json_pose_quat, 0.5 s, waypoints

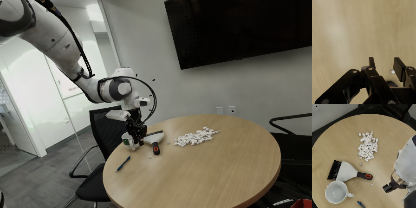R 540 31 156, -9 3 -100, 23 97 1, 36. Camera -2 -503 514, 79 56 -26, 51 -83 -24
{"arm": {"position": [0.540, 0.031, 0.156], "rotation": [0.045, -0.114, -0.992, -0.012], "gripper": 0.036}}

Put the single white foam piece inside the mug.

{"arm": {"position": [0.631, 0.076, 0.073], "rotation": [0.001, -0.134, -0.991, -0.001]}}
